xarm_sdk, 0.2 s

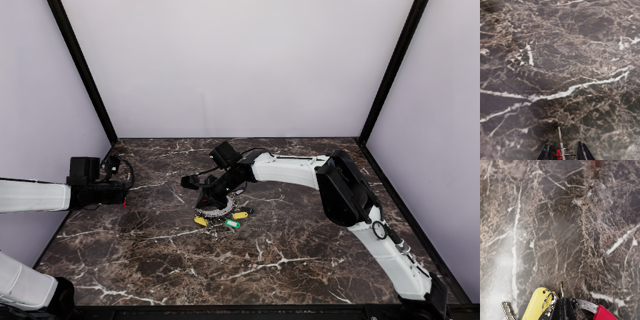R 313 127 52, -10 71 -70, 99 11 -3, 2. L 367 390 57, 70 -7 -71, -5 -100 5, 19. Camera -171 2 656, 76 0 -65, -1 -100 0
right.set_servo_cartesian([312.9, 127.1, 51.6, -177.4, -45.9, 94.1])
right.set_gripper_position(16)
left.set_servo_cartesian([367.2, 390.5, 57.4, 176.3, -45.0, -0.3])
left.set_gripper_position(182)

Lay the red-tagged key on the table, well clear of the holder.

right.set_servo_cartesian([313.0, 126.7, 30.9, -175.7, -42.6, 92.6])
right.set_gripper_position(0)
left.set_servo_cartesian([343.4, 399.9, 15.2, 179.6, -37.1, -0.5])
left.set_gripper_position(170)
